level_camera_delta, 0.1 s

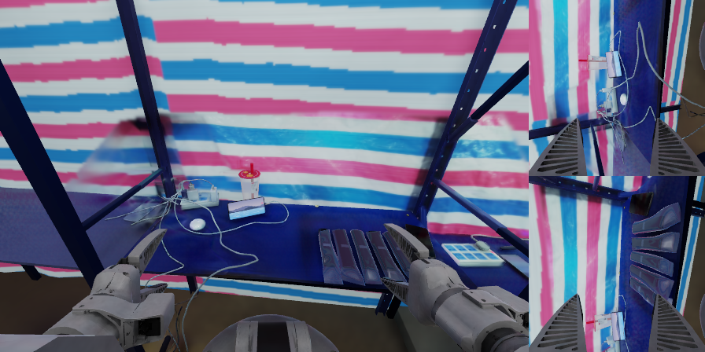R 284 382 355, 0 36 93, 0 93 -36, 119. L -235 391 348, 0 38 93, -3 93 -38, 119. Base. Camera 565, 0 46 89, 100 0 0

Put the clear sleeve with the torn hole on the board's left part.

R500500500500500500499 L500500500 B509505500
